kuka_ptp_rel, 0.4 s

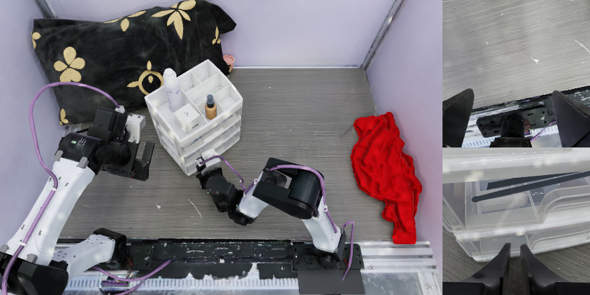R joints 65 119 41 66 38 6, 286 65 47, 89 43 -17, 44 -90 2, 12. L joints -17 62 65 -68 -1 -2, 199 246 192, 41 -11 -91, -26 -97 0, 87. Camera -174 -10 966, 49 1 -87, -1 -100 -1

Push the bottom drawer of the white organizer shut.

R: PTP_REL {A1 1.39, A2 -1.84, A3 -3.04, A4 1.54, A5 1.88, A6 0.24}
R: GRIP(11.8)
L: GRIP(88.1)
